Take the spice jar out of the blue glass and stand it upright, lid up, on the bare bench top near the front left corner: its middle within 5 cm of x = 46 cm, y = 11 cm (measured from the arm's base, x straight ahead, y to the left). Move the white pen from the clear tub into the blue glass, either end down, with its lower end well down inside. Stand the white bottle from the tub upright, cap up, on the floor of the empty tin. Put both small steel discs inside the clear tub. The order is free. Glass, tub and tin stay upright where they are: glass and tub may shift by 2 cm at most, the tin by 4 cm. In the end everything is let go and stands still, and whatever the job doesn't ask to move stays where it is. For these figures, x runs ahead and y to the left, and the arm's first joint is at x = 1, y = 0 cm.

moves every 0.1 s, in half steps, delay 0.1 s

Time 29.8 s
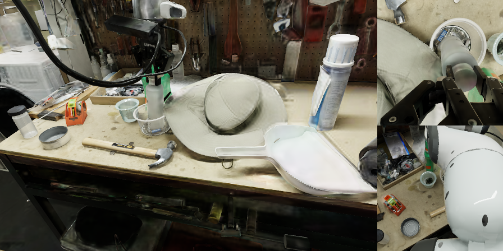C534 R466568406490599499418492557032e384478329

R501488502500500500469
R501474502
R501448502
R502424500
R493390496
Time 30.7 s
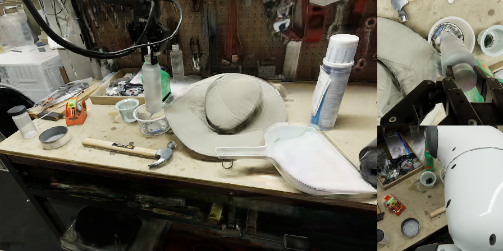C534 R465551407492600500418493557031e381475326

R331428469499508498490
R314460461500508498490
R309482456500510498490
R312506452503510495490
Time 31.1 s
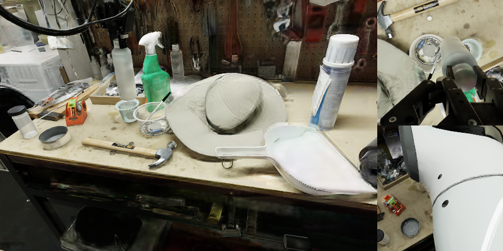C534 R441540406494600498421496562031e370466314

R316520451504510493490
R321536450504510493490
R325542449504510491490
R331550448506510491490
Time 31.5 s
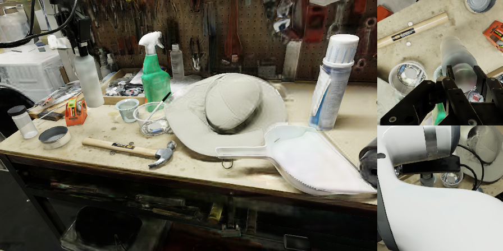C534 R415544402496600498425498566031e360461299

R335554449506510491490
R353550451506508491490
R371546456506506493490
R402534463506506493490
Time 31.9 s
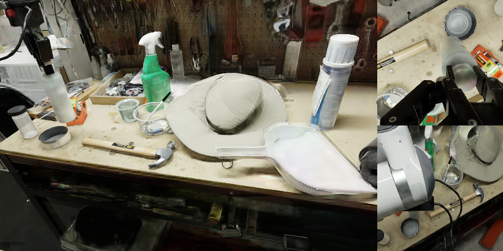C534 R391554397499600499427500569031e353460288

R425526468505504495490
R458512478505504495490
R479500485
R492492492
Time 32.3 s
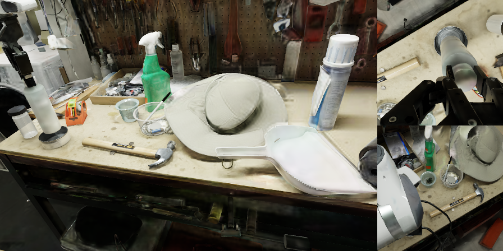C534 R383558394500600499428501570031e351460283

R497488495
R499488498
R499488498
R499490498
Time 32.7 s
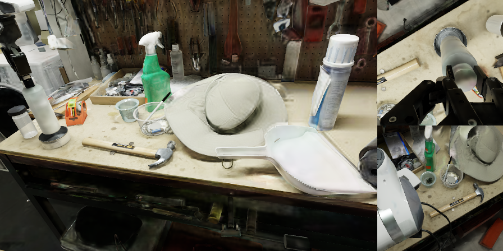C534 R382558394501600500429500570031e350460281

R499492496
R501496496
R503500497
R504502499
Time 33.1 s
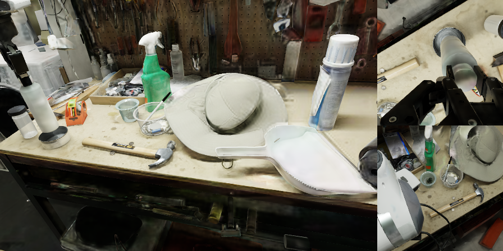C534 R381556393501600501429500570031e350461280

R506502501
R504502501
hold
hold
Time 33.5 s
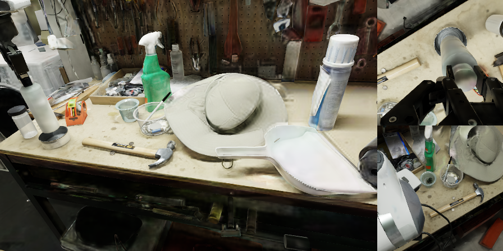C534 R382557393502600501429500571031e349461279

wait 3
R501518504
R501536504
R501550506498498501490
R499556506
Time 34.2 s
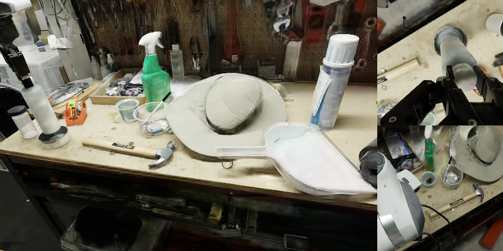C534 R382559393502600502429500571031e350461280

R501552506
R501546506
R499538504
R499532504
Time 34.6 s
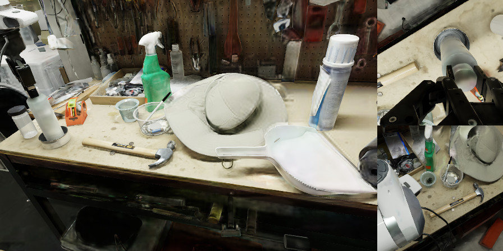C534 R382567394501600501429501570031e351460284

R500520502
R500510502
R500504502
R500504502
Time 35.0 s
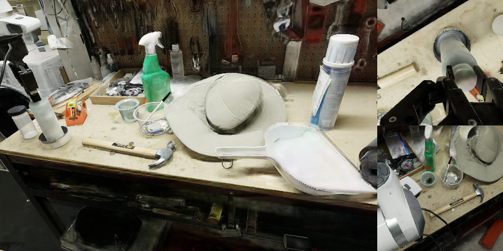C534 R382569394501600501429501570031e351460285

R500504502
R500504502
R500504502
R500504502
R500504502
R500504502
R500504502
R500504502
hold
R500504500498500500516
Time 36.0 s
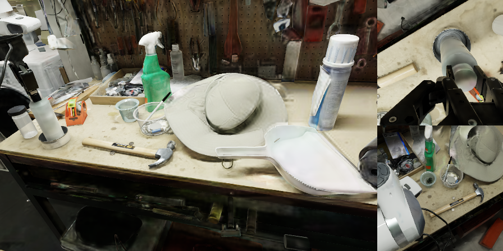C534 R382569394501600501428500570031e351460285

R500502500498500500516
R500502500498500500516
R500500500500500500510
R501474502
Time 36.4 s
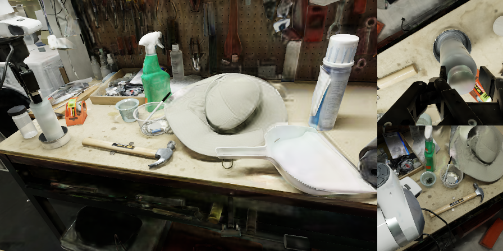C534 R382570394501600500428501570048e351460286

R502448500
R532440505500504500500
R561440504
R607454506498510500500
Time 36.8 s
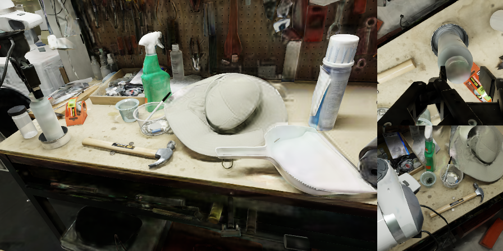C534 R385565397502600502429500570048e352460287

R641472510496512501500
R660494517493516503500
R665508522493518503500
R665518530491518502500
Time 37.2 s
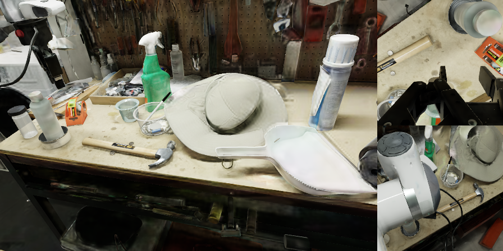C534 R406562399502600503435499576048e356460293

R662522538493518503500
R660526545493520503500
R657528551495520503500
R655532557497520503500
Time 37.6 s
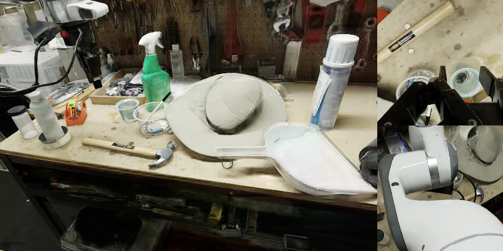C534 R428566402504600501441501581048e363463306

R652534560497520505500
R651536564499520506500
R649538565499520506500
R635534562498516508500
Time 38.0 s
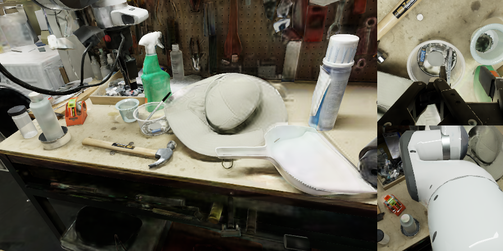C534 R454573410505600500451502587048e375472323

R622530559498512508500
R595522551498508508500
R574512544499506506500
R542500530499504506500
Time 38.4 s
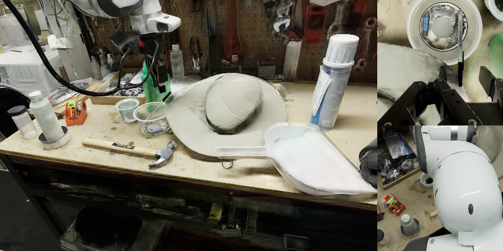C534 R471580416504600499456502590048e385482334

R520490521499502506500
R503482513501502506500
R494478507501502506500
R491478502501502506500
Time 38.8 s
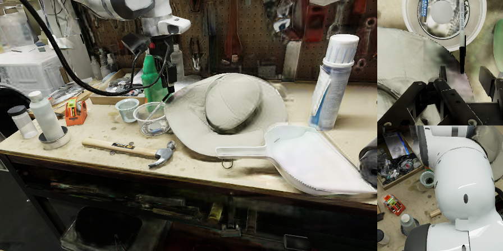C534 R475581419504600499456503590048e389487337

R490480500501502506500
R494484501
R494490499
R496496499
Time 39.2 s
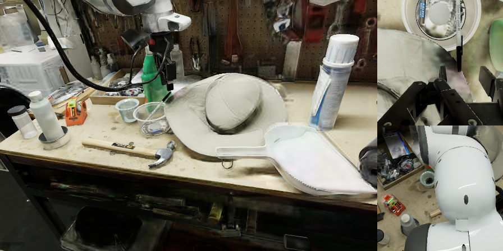C534 R474578419501600499457501590048e389487337

hold
hold
hold
R496522499500504500477
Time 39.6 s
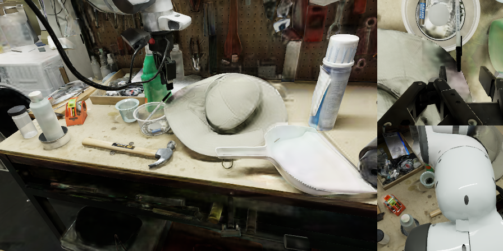C534 R474578419501600499457501590048e389487337

R496544499500508500477
R497556497500508498479
R499562498500508498490
R501546502501508496500
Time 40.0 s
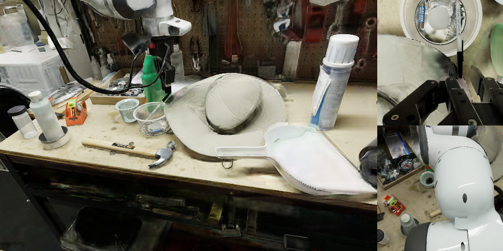C534 R473584418499600498458501591024e389488338

R501526504503506495500
R503512505503506495500
R503504505503506495500
R503504503503506495500
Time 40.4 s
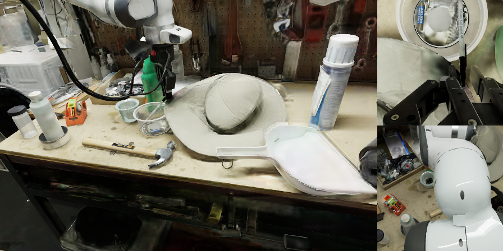C534 R473587418499600498458502591024e389489339

R503504503503506495500
R500504502503506497500
R498504500
R497500497
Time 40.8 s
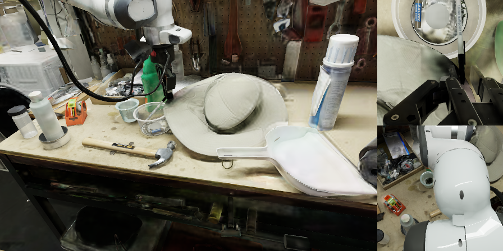C534 R473588419501600499460501592024e389489339

R497498495
R497496495
R497496495
R499496498
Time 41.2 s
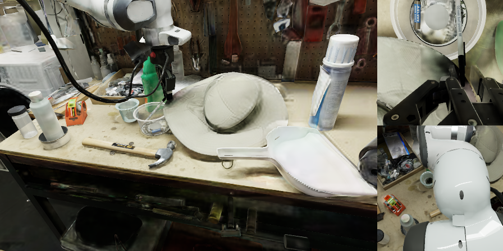C534 R473588419501600500461501592024e389488339

hold
hold
hold
hold
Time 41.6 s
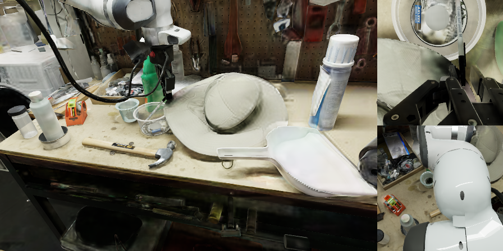C534 R473587419501600500461501592024e389488338

hold
R500500500498498500476
R500500500498498500476
R500500500498498500478
R500500500498498500488
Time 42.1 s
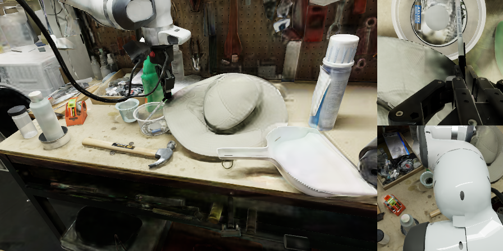C534 R473587419501600500461501592009e389488338

R500500500498498500494
R500500498498498500494
R504484501498500500494
R508470502
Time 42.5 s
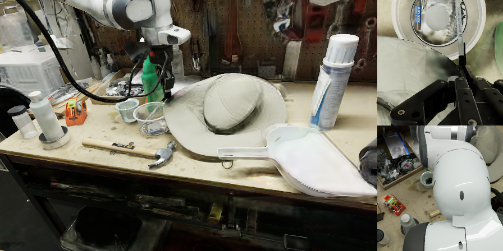C534 R473587419502600499461501592006e389488338

R512440503
R516416504500500502494
R498400491498478501494
R480394479496456501494
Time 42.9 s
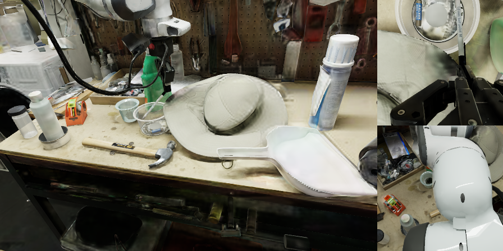C534 R473580420502600499459501591006e388487337

R452412468494432501494
R426430466493416503494
R407460476491408502494
R398482487491404504494
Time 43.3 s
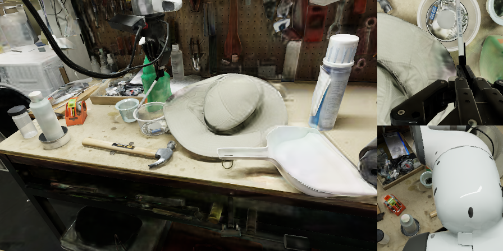C534 R467566417503600497429505570006e384481333

R398498497491404504494
R405506504491402502494
R413510511491402502494
R421510514492402500494
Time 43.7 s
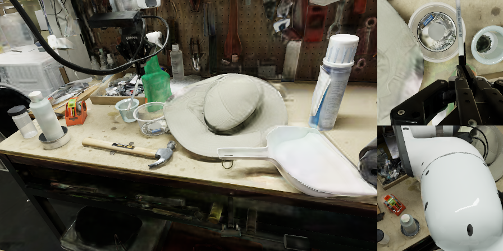C534 R454566419504600493406506534006e379476330

R426510520494402501494
R429510524496402499494
R428512528496402499494
R427512530496402499494
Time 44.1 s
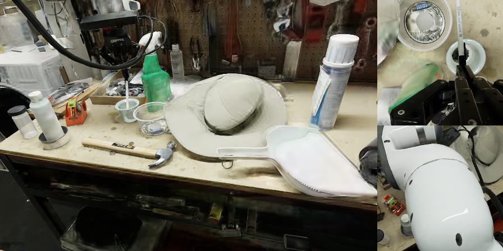C534 R441568423507599490401505485006e375475329

R424514534496404499494
R423514538498404501494
R419516541498406501494
R418518545498410501494
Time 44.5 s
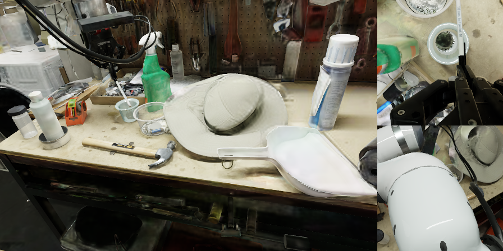C534 R426571429510599491423502436006e372474330

R427516539498426500494
R438514535500442500494
R466508523502464499494
R488504516504480499494
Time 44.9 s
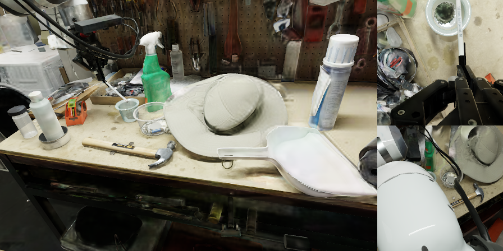C534 R414574434513599491447499415006e370473330

R504500509504490499494
R509498506506494501494
R509498506506496501494
R509498506506496501494
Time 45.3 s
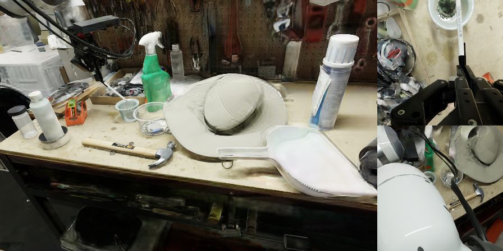C534 R413574435514599492450500413006e369473331

R507498504
R504498501
hold
hold
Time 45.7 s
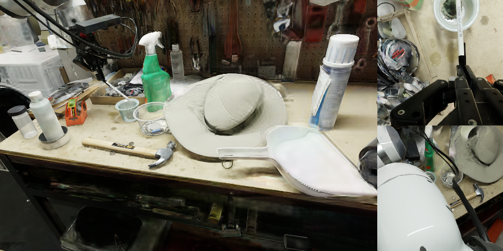C534 R415574435514599494452501413006e369473330

R496500501
R494500501
R496502501
R496502501
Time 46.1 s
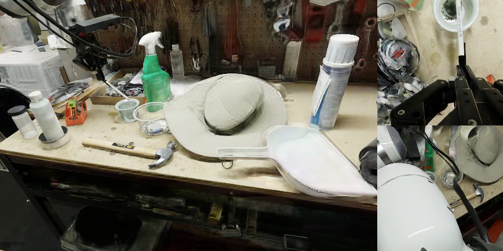C534 R415574435514599494451502413006e369473330

hold
hold
hold
hold
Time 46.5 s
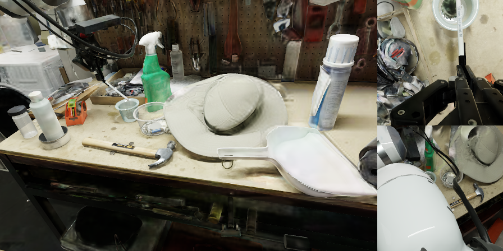C534 R414574435513599494451501413006e369473330

R504518499
R509536498498502500494
R513550497
R515556497
R516556502
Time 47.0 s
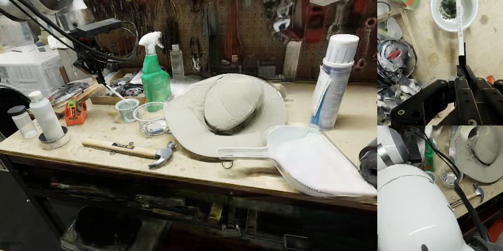C534 R415578434512599494451501413006e370473330

R518552502
R516542504
R516536504
R515526506
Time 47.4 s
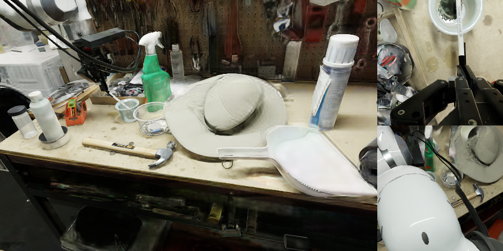C534 R416584433512599494451500413006e371475332

R513518505
R513512507
R513510507
R513508507
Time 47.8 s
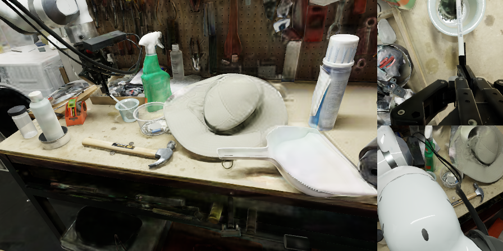C534 R416585433511599494451500413006e372475332

R513508507
R513508507
R511506507
R506504508
R503502507
R501500504
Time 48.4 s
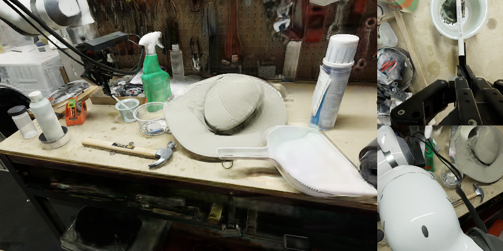C534 R417586433513599494451501413006e372476333

hold
hold
hold
hold
